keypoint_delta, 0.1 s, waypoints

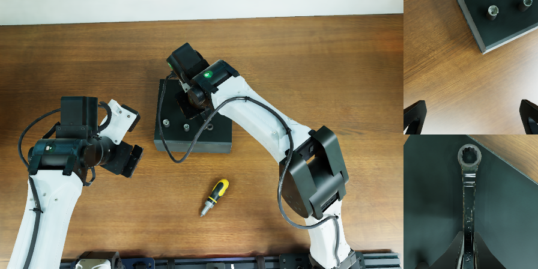R -23 779 379, -15 94 30, 87 -2 49, 10. L -187 717 236, 19 91 36, 89 -1 -46, 90. Camera 896, -1 94 35, 100 1 0

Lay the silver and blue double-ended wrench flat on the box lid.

R490510505502498506485499497 L500499499503502498495500504
